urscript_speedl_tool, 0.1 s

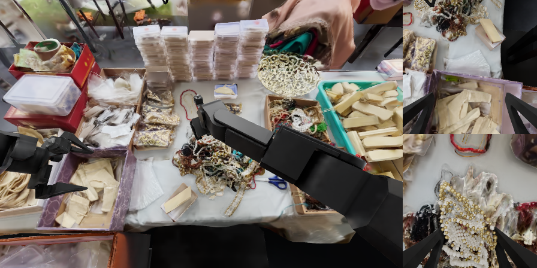R 9 577 342, -10 98 19, 92 2 39, 62. L -296 426 148, 56 82 9, 14 0 -99, 93. Base. Camera 648, -1 87 50, 100 1 0

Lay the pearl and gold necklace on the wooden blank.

speedl(in_tool([0.028, -0.001, -0.106, 0.00, 0.05, 0.01]), a=5) # right
rq_move(200) # right
speedl(in_tool([0.000, 0.000, 0.000, 0.00, 0.00, 0.00]), a=5) # left
rq_move(15) # left
set_base([0.000, 0.000, 0.00])
